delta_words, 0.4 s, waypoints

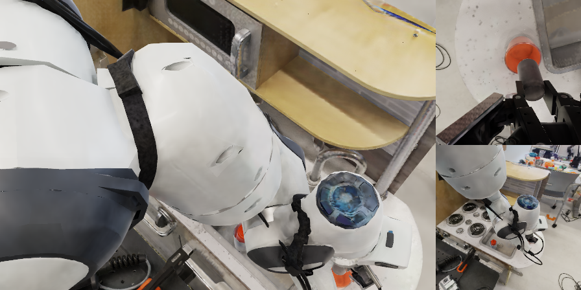R 228 779 272, 22 97 12, -47 -1 88, 28. Camera 898, 0 83 56, 100 0 0

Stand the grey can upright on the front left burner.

R left 130 up 1 away 76 ccw 25 close 27
